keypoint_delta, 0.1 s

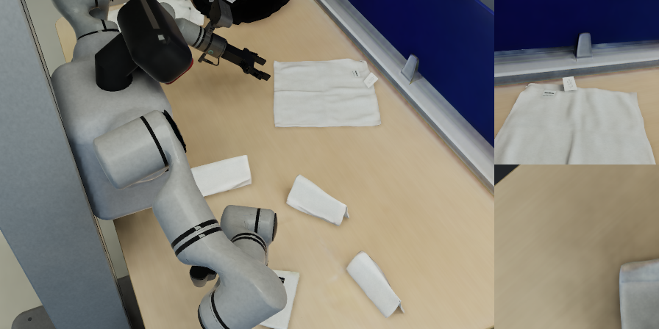R 10 1052 533, 0 100 0, 29 0 96, 27. L 43 939 1216, 82 56 10, 14 -2 -99, 64. Camera 1082, 0 74 67, 100 0 0

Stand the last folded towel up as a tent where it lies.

R500505500499500494502500502
